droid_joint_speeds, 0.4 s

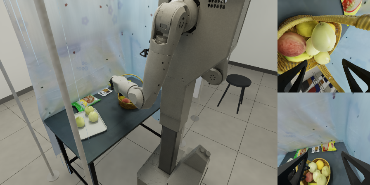R joints 30 7 -8 127 -15 -28 1, 446 -255 407, 94 -3 -34, -14 -94 -31, 89. L joints 6 12 -29 -76 109 45 -42, 475 -31 148, 7 -67 -73, 42 -65 64, 89. Torso joints -30. Base. Camera -370 951 1003, 48 -67 -56, -81 -59 0

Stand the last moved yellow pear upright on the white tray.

[0.00, 0.00, 0.00, 0.00, 0.00, 0.00, 0.00, 0.01, 0.18, 0.02, -0.29, 0.28, -0.01, -0.07, 0.29, 0.00, 0.000, 0.000, 0.000, 0.000]
